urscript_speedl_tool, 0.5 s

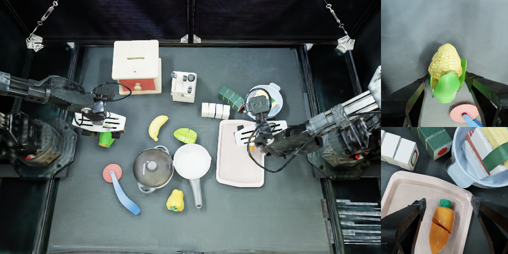R 204 845 368, -6 78 62, 98 -9 20, 60. L -261 870 341, 0 100 0, 99 0 -10, 48. Camera 900, 1 92 40, 100 -1 0

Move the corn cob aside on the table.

speedl(in_tool([0.000, 0.000, 0.000, 0.00, 0.00, 0.00]), a=5) # right
rq_move(0) # right
speedl(in_tool([-0.001, 0.000, -0.002, 0.00, 0.01, 0.01]), a=5) # left
rq_move(0) # left
